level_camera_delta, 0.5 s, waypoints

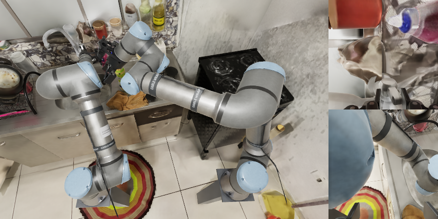R -278 627 560, -66 75 -6, -9 1 100, 88. L -532 818 972, -36 29 89, 11 96 -27, 32. Camera 1039, 1 85 52, 100 -2 0

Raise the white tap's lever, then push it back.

R500500500500500500500 L498473507500500500500
